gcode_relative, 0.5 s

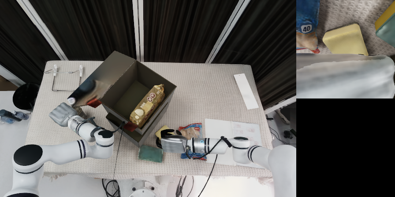R 359 -107 40, 45 2 -89, -32 94 -14, 84, tips -24 81 129, -33 150 138, -31 81 79, -47 80 71, -69 77 75. L 431 336 78, 23 -1 -97, 60 79 14, 74, tips 10 82 131, 24 142 145, 27 77 83, 41 81 70, 58 76 64. Camera 210 1 861, 37 -2 -93, 1 -100 2

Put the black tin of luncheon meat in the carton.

T1 G91 G1 X-0.2 Y0.1 Z-13.5 A0.0 B0.0 C0.0 S90.2
T2 G91 G1 X2.1 Y-1.5 Z-10.3 A0.0 B0.0 C0.0 S79.8
